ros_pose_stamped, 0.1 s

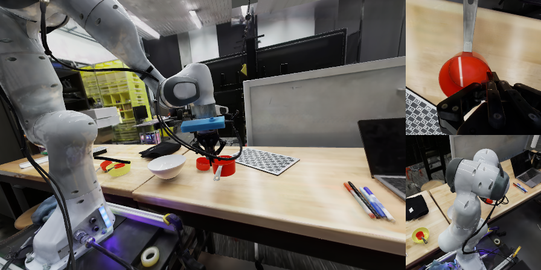R 261 -356 94, 0 -4 -100, -13 99 -4, 4. Camera -273 -560 337, 90 38 -23, 36 -92 -13
pose: {position: {x: 0.2612, y: -0.3563, z: 0.0940}, orientation: {x: -0.067, y: 0.998, z: -0.019, w: 0.001}}
gripper: {position: 0.0037}

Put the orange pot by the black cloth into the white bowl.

pose: {position: {x: 0.2636, y: -0.3207, z: 0.1217}, orientation: {x: -0.054, y: 0.998, z: -0.019, w: -0.010}}
gripper: {position: 0.0001}
